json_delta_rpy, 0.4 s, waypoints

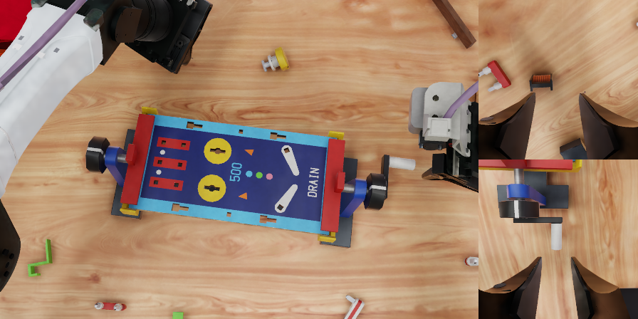R 302 -232 136, 9 63 -77, 99 -12 2, 33. L 489 99 69, 40 -32 -86, -58 -81 4, 50. Camera 148 -1 755, 24 0 -97, 0 -100 0

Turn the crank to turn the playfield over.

{"right": {"position": {"x": 0.0, "y": 0.5, "z": 0.2}, "rotation": {"roll": 0.2, "pitch": 0.0, "yaw": 0.0}, "grip": 0.38}, "left": {"position": {"x": 8.7, "y": 17.1, "z": -3.2}, "rotation": {"roll": 2.6, "pitch": -1.1, "yaw": 3.1}}}
